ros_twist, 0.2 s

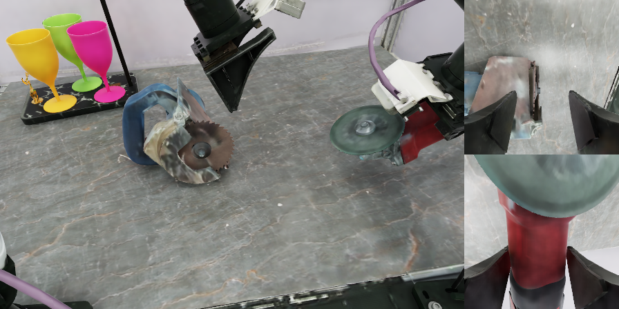R 223 -294 149, 26 15 -95, 92 27 29, 62. L 279 12 182, -7 -42 -90, -97 -17 15, 63. Camera -144 24 441, 73 -2 -68, -6 -100 -4

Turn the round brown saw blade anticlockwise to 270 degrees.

right_twist: {linear: {x: -0.002, y: 0.002, z: 0.000}, angular: {x: 0.00, y: 0.00, z: 0.00}}
right_gripper: {position: 0.021}
left_twist: {linear: {x: 0.002, y: -0.057, z: -0.116}, angular: {x: 0.41, y: 0.02, z: -0.03}}
left_gripper: {position: 0.062}
